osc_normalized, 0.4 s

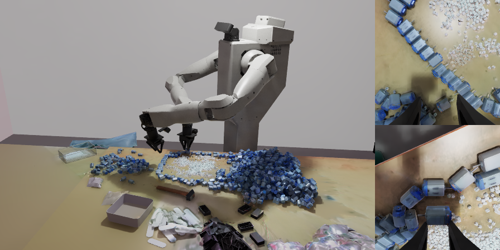R 384 32 48, 6 6 -100, -66 75 1, 23. L 587 122 107, -26 -9 -96, -33 94 0, 39. Camera 1007 1761 871, -32 -88 -34, -94 34 0

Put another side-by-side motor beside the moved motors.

[-0.001, 0.003, 0.000, 0.000, 0.000, 0.000, 0.71, 0.004, 0.000, 0.005, 0.000, 0.000, 0.000, 0.11]
